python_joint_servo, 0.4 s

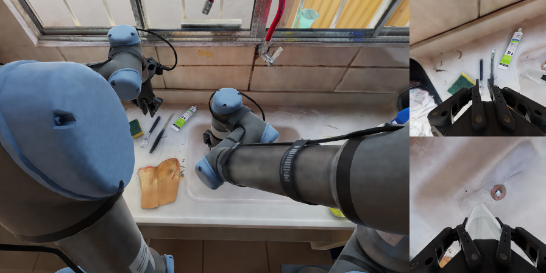R joints -45 -109 -123 -38 90 83, 429 -34 104, 0 0 -100, -62 -79 0, 68. L joints -81 -107 -108 -55 90 27, 557 231 194, 0 -1 -100, -32 -95 1, 24. Camera 44 16 846, 53 1 -85, 2 -100 0
right.servo_j([-0.780, -1.904, -2.151, -0.655, 1.567, 1.440])
right.gripper.move(0.068)
left.servo_j([-1.415, -1.870, -1.884, -0.963, 1.569, 0.463])
left.gripper.move(0.024)

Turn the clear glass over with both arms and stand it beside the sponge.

right.servo_j([-0.778, -1.755, -2.123, -0.783, 1.573, 1.443])
right.gripper.move(0.028)
left.servo_j([-1.313, -1.852, -1.820, -1.186, 1.358, 0.582])
left.gripper.move(0.038)
